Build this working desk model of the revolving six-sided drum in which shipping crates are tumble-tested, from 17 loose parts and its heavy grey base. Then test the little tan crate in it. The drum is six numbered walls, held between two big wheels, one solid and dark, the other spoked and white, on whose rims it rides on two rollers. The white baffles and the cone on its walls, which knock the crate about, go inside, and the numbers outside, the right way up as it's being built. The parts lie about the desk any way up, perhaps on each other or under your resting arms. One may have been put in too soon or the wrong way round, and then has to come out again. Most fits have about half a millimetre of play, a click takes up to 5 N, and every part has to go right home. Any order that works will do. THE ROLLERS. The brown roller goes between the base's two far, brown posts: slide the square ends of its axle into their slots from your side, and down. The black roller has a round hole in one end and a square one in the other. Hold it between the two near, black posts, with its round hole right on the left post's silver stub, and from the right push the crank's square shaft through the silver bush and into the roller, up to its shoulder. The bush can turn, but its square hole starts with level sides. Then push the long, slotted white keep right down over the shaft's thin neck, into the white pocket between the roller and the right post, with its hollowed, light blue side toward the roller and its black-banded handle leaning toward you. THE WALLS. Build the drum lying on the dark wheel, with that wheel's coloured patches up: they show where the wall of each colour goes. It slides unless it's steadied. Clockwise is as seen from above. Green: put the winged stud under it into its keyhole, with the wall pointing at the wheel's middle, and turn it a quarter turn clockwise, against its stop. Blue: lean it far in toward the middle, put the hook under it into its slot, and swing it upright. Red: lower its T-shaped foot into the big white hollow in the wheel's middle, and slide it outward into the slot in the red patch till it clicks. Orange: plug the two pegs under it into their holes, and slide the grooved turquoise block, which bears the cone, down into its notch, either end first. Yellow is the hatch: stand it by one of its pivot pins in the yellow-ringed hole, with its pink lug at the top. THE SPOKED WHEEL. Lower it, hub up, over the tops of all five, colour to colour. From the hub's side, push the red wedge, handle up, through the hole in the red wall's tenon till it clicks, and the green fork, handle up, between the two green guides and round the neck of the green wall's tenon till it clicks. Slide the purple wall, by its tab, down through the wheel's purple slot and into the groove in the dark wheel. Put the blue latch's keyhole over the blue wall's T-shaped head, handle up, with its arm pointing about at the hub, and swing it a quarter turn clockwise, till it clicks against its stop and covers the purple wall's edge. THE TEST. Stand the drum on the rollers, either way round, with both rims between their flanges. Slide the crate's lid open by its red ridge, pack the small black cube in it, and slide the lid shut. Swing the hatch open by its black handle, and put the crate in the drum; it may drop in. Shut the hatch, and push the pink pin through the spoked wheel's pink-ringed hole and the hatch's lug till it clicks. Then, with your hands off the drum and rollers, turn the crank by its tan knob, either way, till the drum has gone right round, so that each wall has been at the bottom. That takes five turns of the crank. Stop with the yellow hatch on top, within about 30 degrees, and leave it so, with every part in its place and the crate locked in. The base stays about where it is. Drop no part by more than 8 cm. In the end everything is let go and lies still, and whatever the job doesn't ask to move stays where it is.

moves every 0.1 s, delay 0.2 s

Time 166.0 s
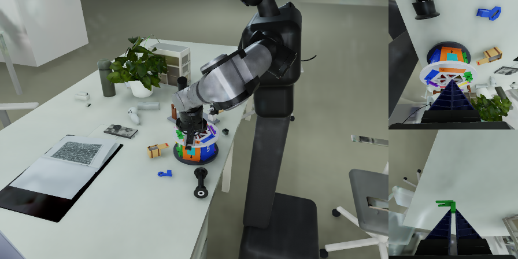C533 R568692709490592539412510454011e623601639 L496675506500590544400496509000e518576422

R470487440493478494490
R471487441494477494490
R471488440494476495490
R473490438494476495490
R473489439494476496490e491501506
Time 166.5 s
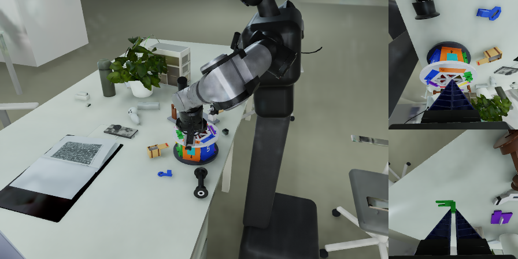C533 R553686675488597522442511419012e624596641 L496675506500590544400496509000e518576422

R471488438494476497490e488505506
R470488439494476498490
R470488439494475498490
R471488440494476499490
R471488439494476500490e473514507
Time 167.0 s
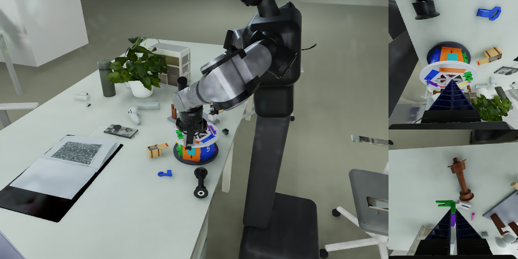C533 R540680648488599507478505403012e617596644 L496675506500590544400496509000e518576422

R472488439494476501490e470519505
R471488438494476502490
R471488439494476502490
R471489439494476503490
R471491439494476504490
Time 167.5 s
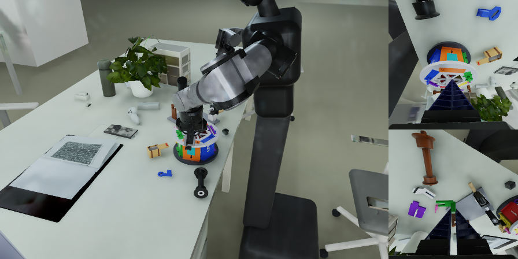C533 R526674617487599491520494402012e601603646 L496675506500590544400496509000e518576422

R472493438494476504490
R472494439494476504490e454527483
R472495439494476505490e455526479
R471497439494477506490
R472498441495478507490
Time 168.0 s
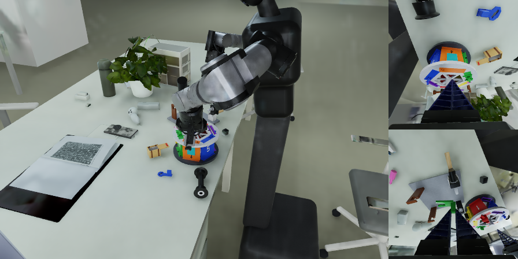C533 R511670585486596474560488421012e579614641 L496675506500590544400496509000e518576422

R472498441495478508490
R472498440494478508490
R471498440494478509490
R472504441495479509490
R474510442495480509490e471510460
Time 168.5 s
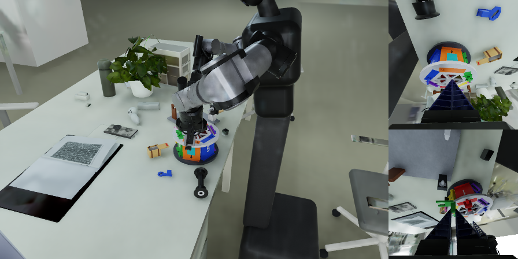C533 R497668554485590459588493453012e559621628 L496675506500590544400496509000e518576422

R483514462497487506490e484510470
R491515480498494503490
R496510494
R500504497
hold
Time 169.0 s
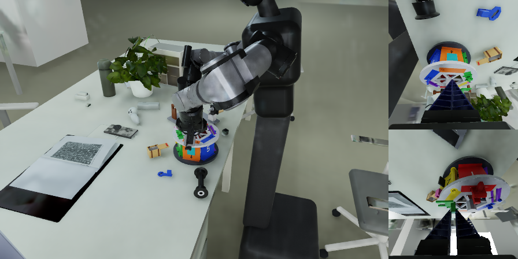C533 R489673537486586451596500473012e550625616 L496675506500590544400496509000e518576422

hold
R501506499501499500508
R501510498
R501508498
R501507499
R501509499
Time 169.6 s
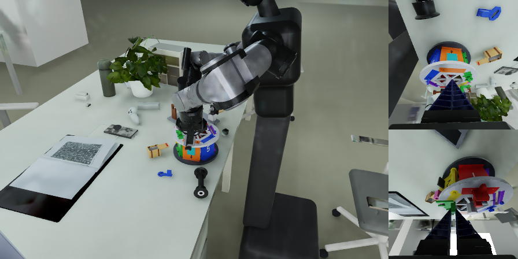C533 R489676537486586452596501474012e550625615 L496675506500590544400496509000e518576422

R501507500
R501503500500499499518
R501502500500499499518
R501501500500500500511
hold
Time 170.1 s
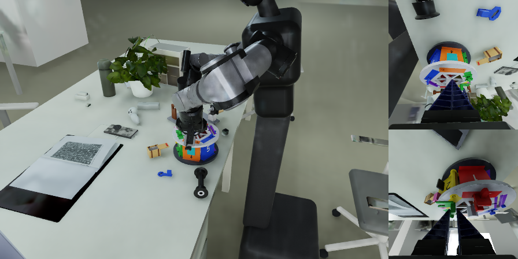C533 R489678537487586451597500474029e550626614 L496675506500590544400496509000e518576422

hold
hold
R501495503
R502490506
R501487507
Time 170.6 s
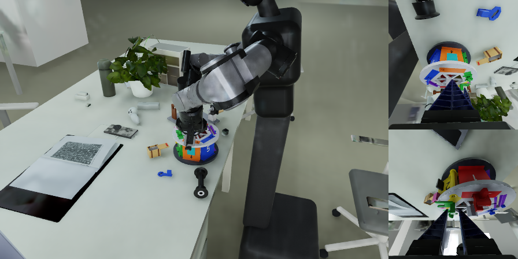C533 R489677537487586451597500474029e551625615 L496675506500590544400496509000e518576422

R500486508
R501485508
R500489506
R500494502
R500498501
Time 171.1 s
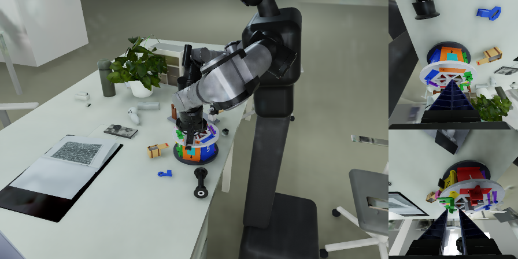C533 R490671540487586451597500474029e551624618 L496675506500590544400496509000e517576422

hold
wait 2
R505496513503497501500 L499497506498508502532
R511494526506494503500 L497494511496516504532
R515492540510491505500 L494490520494525506523
R521492548512489505500 L492489522492531508506
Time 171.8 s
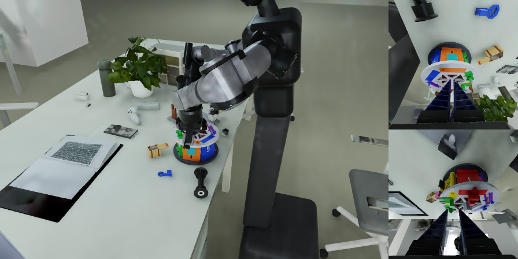C533 R492670546487588455598503478029e552621622 L496674508503591541402494521027e514578425

R522494552513488505500 L491489526493533508500
R522496551513488505500 L491492525494533506500
R523496551512488504500e522485525 L492495524494533504500
R523496552512488504500e523483524 L492496523494533503500
R516497537509492502500 L493496523495534502500
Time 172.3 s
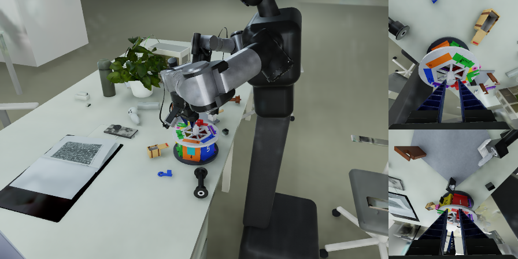C533 R504667575487596475599515505029e560613636 L492670520513597522438491578032e499587443

R510498521506495501500 L492497523495534501500
R504499508502497501500 L492498523496533499500
R501500503 L492498523496533498500
L492501522496533497500
L493503523497533497500
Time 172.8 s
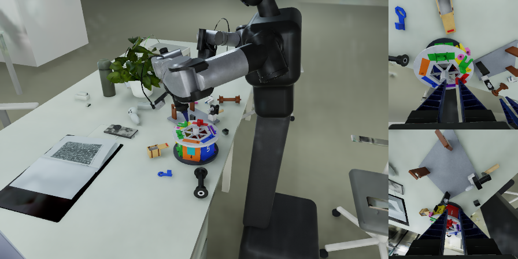C533 R508667583487597481598516512029e565609642 L489668531521598505490497599032e490591465

Re499494503 L494504516498522497500
Re499494503 L496504509498512498500
L498503502499505499500
hold
hold
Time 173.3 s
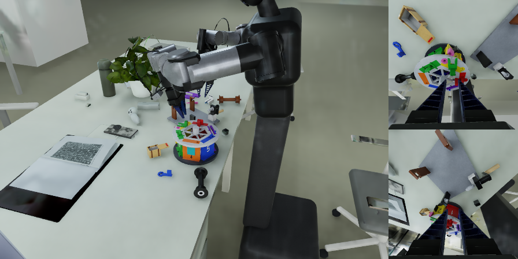C533 R508667583486597481598516512029e565608642 L487670538525597494526499596032e488592483

hold
hold
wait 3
L502512499
L505523498
L508525497
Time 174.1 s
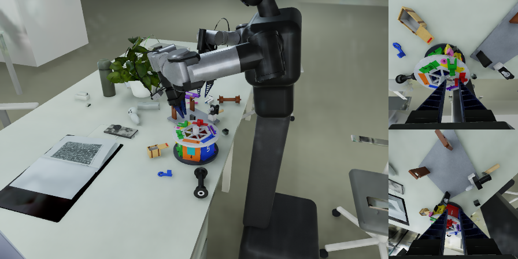C533 R508667583486597481598516512029e565608642 L486671538525597494526499596032e488593484

L507521498
L504512499
L502505500499500500468
L500501501499500500468
L501500501500500500481
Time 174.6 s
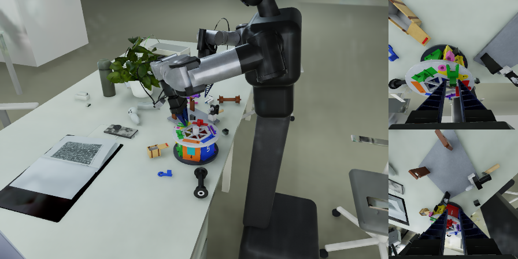C533 R508667583486597480598516512029e565608642 L489680537525597494526500596019e489597484

L500499500500500500485
L501499500500500500485
L500500500500500500485
L500485500
L500470500
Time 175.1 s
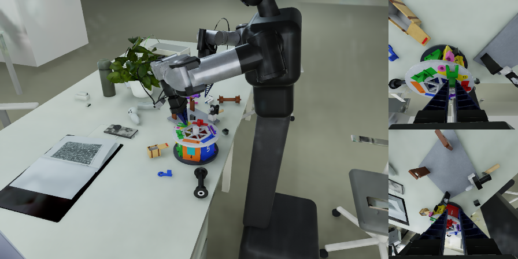C533 R508667583486597480598516512029e565608642 L489680537525597493526500596016e489596484

L499476502
L500492502e498491500
Le499494501
hold
hold
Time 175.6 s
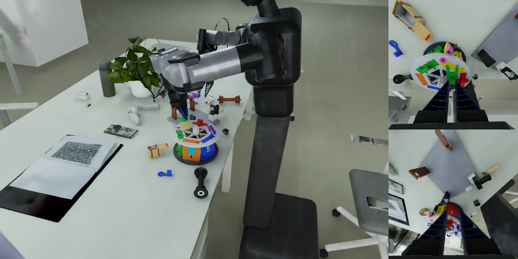C533 R508667583486597480598516512029e565608642 L489672537525597493526500596016e488592483

hold
R502499484497500502471 L502500494500494500490
R504499468494501503471 L504500489500488500490
R508500448490500505484 L508501482500481500490
R509500438488500507500 L510501479500477500490
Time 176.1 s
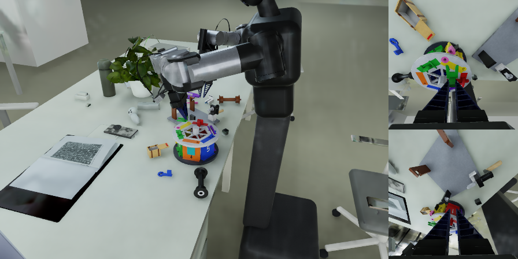C533 R508666577484596477598519510000e565611640 L489672535525597495518500598016e488591478

R511500433487500507500 L511502476500476500490
R511500433487500506500 L512502477500476500490
R512502433487500506500e512537467 L510501483500484499490
R512504434487500507500e517537463 L507501490500491499490
R512511435487501506500 L503500497501496499490
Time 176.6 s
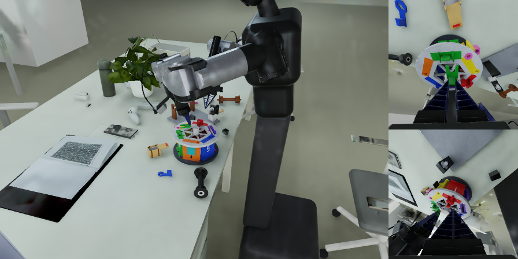C533 R512667545471586458594533503000e569624630 L494673524525597505477501597016e491591461

R512518437488501505500
R510521460492500502500
R507520482496500500500
R500512496e509505493
R501505498
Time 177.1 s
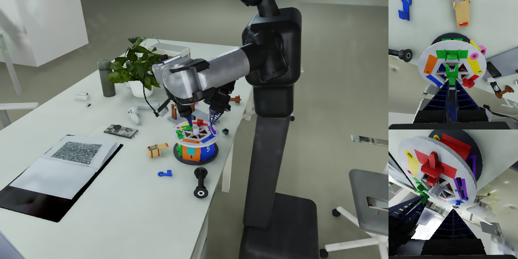C533 R516674521464575444591541496000e577636617 L494673523525597506474501597016e492590458

hold
R498500501
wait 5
R499504500 L500504500
R499508501 L500508500
R499510500 L500510499
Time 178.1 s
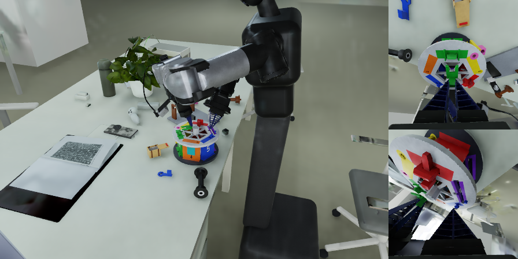C533 R516675521464575444591541496000e579637615 L494673523525597507474500596016e492591458

R500509500 L500509499
R501507500 L500506499500501501490
R501506500 L500506500
R501505500 L501506501
R502505500 L501506500
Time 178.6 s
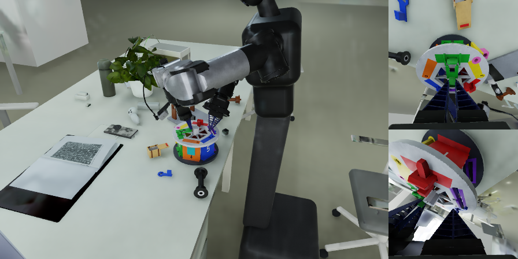C533 R515679521464575444591541495000e580637615 L494677523524597507474500597016e492592458

R502505500 L501505500
R502505500 L501505500
R501504500 L501505501
R501503500 L500504500
R502503501 L499502500
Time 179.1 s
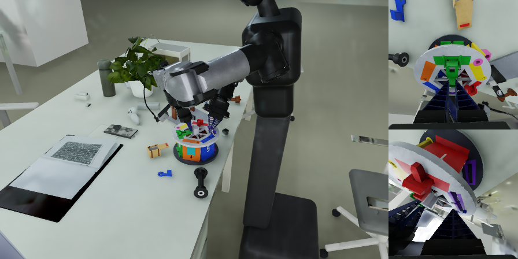C533 R515680521464574444591541495000e580637615 L494679523525597507474500597016e492593458

R502503501 L497501499
R502502501 L496500499
R502502501 L495501499
R502503501 L496501499
R502502501 L495501499
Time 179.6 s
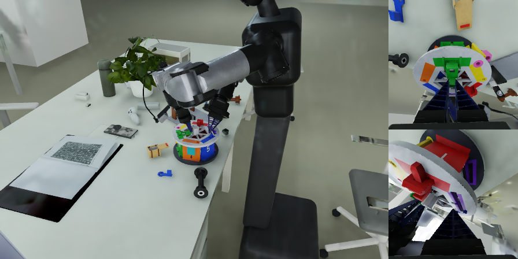C533 R515680521464574444591541495000e580637615 L493680523525597507475500597016e492594458

R502502501 L494500499
R502502501 L494501498
R502502501 L494501498
R502502501 L495500499
R502502501 L496501499
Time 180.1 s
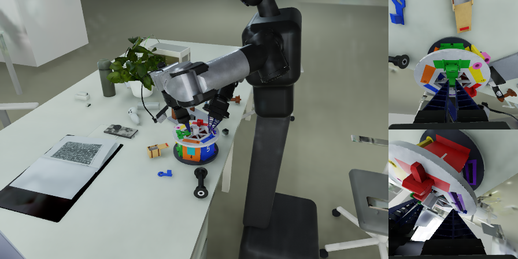C533 R515680521463574444591541495000e580637615 L492680523525596507475500597016e492594459

R502502501 L498501499
R502502501 L498500499
R502502501 L498500499
R502502501 L498501500
R502502501
R502502501
R502502501
R502502501
R502502501
R502502501
R502502501
R502502500
R502502501 L495501498
R502502501 L492501498
R502502501 L490501498
R502502501 L490501497
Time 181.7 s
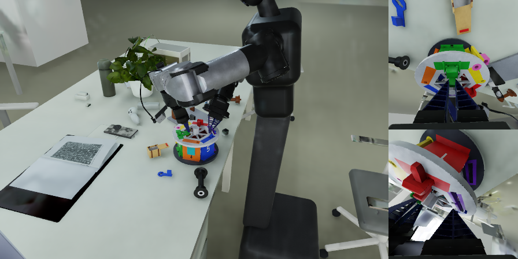C533 R515680521463574444591541495000e580637615 L491680522526596507475500597016e492594459

R502502501 L487501497
R502502501 L485501496
R502502501 L485501496
R501502501 L500500500500500500490
R501502501 L500500500
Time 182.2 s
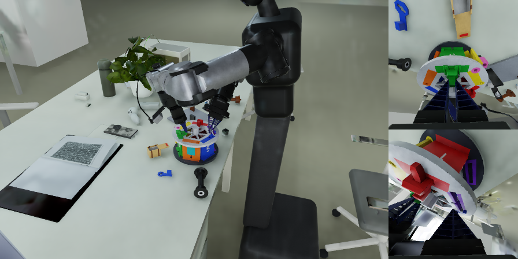C533 R515680521464574444591541495000e580637615 L488680521526596507475500597016e492594459

R501502501
R501502501
R501502501
R501502501
R501502501 L500500500
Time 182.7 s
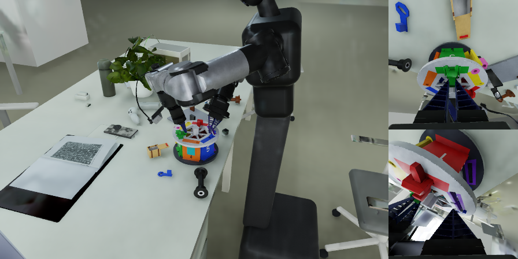C533 R515680521464574444591541495000e580637615 L488680521526596507475500597016e492594460

R501502501 L499500500500500501490
R501502501 L498500500
R501502501 L498500500499500502490
R501502501 L498500500
R501502501
R501502501
R501502501
R501502501
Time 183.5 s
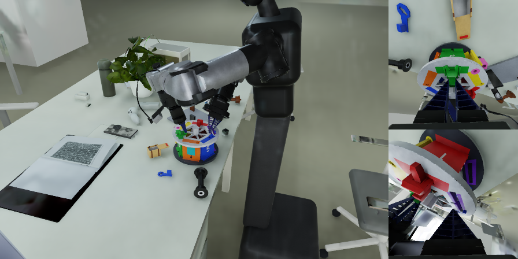C533 R515680521464575444591541496000e579636616 L488680521525597506475501597016e492593460

R501502501
R501502501
R501502501
R501502501
R501502501
R501502501
R501502501
R501502501
R501491501 L499500500500500500514
R501479501 L499500500500500500513
R496464513503498502540 L497490499500500500511
R491454524505496505540 L496479499
R488465543508494507540 L495478500
R488479555510492507540e495476534 L497483501
R487490562512492506540e502473535 L500491501
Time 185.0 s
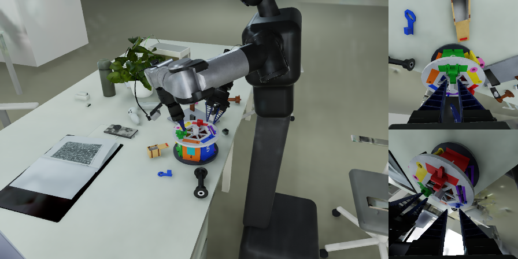C533 R515668532466579449591542505043e575631623 L485674521524597505475501597028e491591459

R487493560512492506537 L501497501
R487495562512492505521 L502499501
R487495561512491505508 L502499501
R486496562512491505500 L502499500
R487498561512491504500e509474519 L502499500
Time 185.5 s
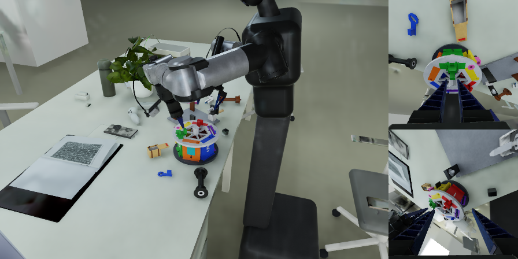C533 R511668565468587463584544531095e577616640 L485672521524597505475501597028e491589459

R486500562512491503500e509477514
R488502562512491503500
R488503562512491503500
R488504560511491502500
R487506561511491501500
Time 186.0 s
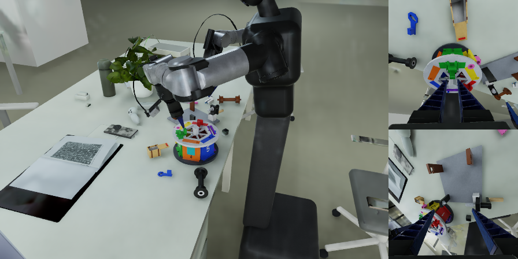C533 R507670597470593478574537555095e580602649 L485672521524597506475501597028e491589459

R487506562512491501500
R488507561512491501500
R489508560511490500500e496499500
R489509560511490500500e493502499
R487509559511491500500
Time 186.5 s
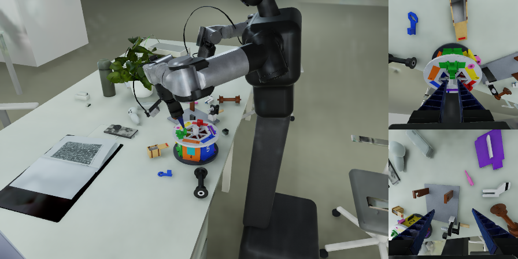C533 R503675630473596494562522576095e580596651 L485672521524597506475501597028e491589459

R488521553510491499500
R489534547508492499500
R491542543507493499500
R491543544508493499500
R492531529505495499500
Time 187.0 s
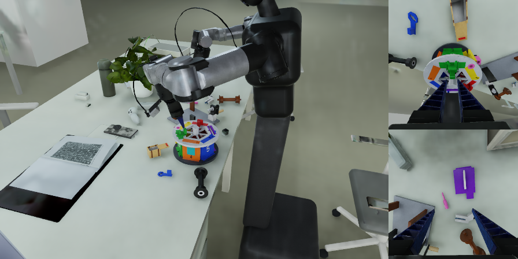C533 R499688658476597507548505587095e574600649 L485672521524597506475501597028e491589459

R494518516503498500500
R492506505
R495502499
R494499497
R494499497
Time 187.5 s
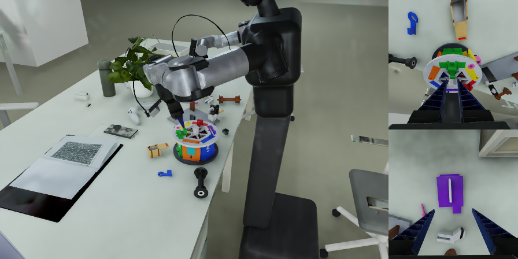C533 R498697668478597512545499590095e569604645 L485672521524597506475501597028e491589459

R494499497
R494498496
R495499497
R496499498
R498499499
hold
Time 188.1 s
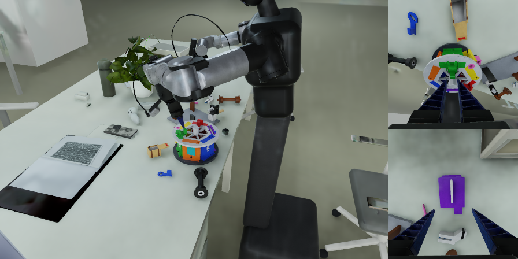C533 R497697667477597512544500590095e569605645 L485672521524597506475501597028e491589459

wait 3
R499506501
R498512501
R498515500
R498515500500499499500
R499509501
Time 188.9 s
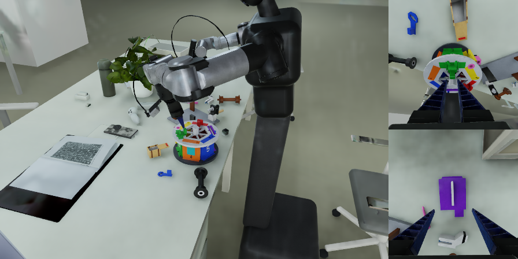C533 R496701667476596512544500590095e567607644 L485672521524597506475501597028e491589459

R499508501
R498509501
R499511499
R499510501
R499507501
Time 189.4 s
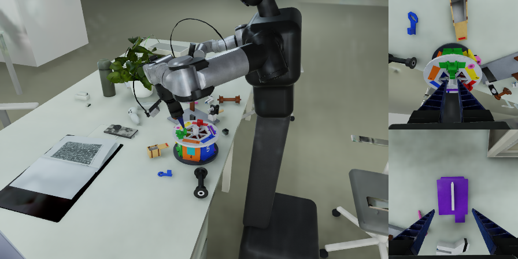C533 R495705668476596511543500590095e564609641 L485672521524597506475501597028e491589459

R500504500500500499467
R500501499500500500467
R500501499500500500480
R501501499500500500486
R501501499500500499486
